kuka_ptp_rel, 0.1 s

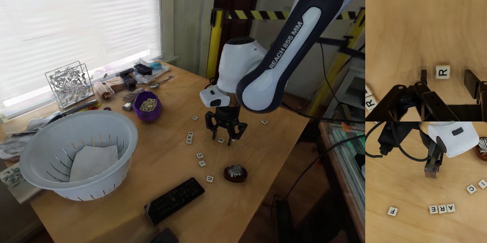R joints 1 24 -8 -140 9 164 -89, 466 -67 13, -1 0 -100, -96 27 1, 54. Camera 478 464 516, 19 -75 -64, -97 -26 2

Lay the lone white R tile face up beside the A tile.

PTP_REL {A1 -0.06, A2 -0.01, A3 0.03, A4 0.00, A5 -0.03, A6 0.02, A7 0.00}
GRIP(54.0)
